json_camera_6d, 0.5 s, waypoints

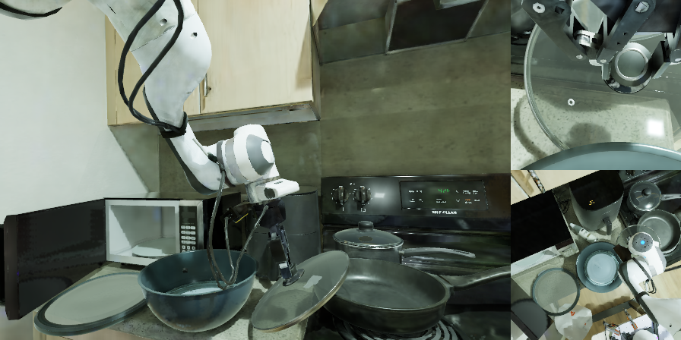R 74 232 579, 27 96 -6, -18 -1 -98, 46. Camera 359, -3 -100 2
{"arm": {"position": [0.074, 0.232, 0.579], "rotation": [0.947, -0.273, -0.168, -0.179, -0.013, -0.984], "gripper": 0.046}}

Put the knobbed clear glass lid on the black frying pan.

{"arm": {"position": [0.157, 0.128, 0.565], "rotation": [0.986, 0.026, -0.166, -0.165, -0.008, -0.986], "gripper": 0.006}}
